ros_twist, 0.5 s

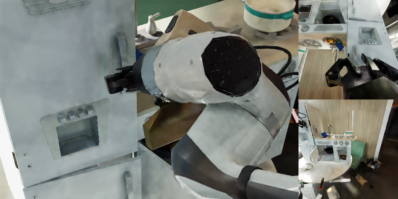R 533 150 152, 80 -10 -59, 12 99 0, 51. Camera -43 503 670, 63 -43 -65, -57 -82 0

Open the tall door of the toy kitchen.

twist: {linear: {x: -0.001, y: 0.000, z: 0.000}, angular: {x: 0.00, y: 0.00, z: 0.00}}
gripper: {position: 0.051}
